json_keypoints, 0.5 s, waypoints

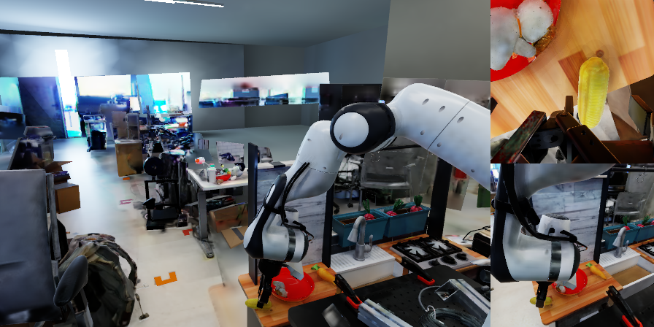R 520 315 11, 8 22 -97, -92 40 2, 59. Camera -240 619 691, 92 -30 -24, -31 -95 0
{"arm": {"points": [510.7, 288.7, 127.1, 556.2, 299.6, 9.8, 483.7, 331.3, 11.3]}}

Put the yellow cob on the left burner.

{"arm": {"points": [515.4, 292.8, 97.7, 563.5, 304.5, -18.6, 491.3, 336.8, -18.2]}}
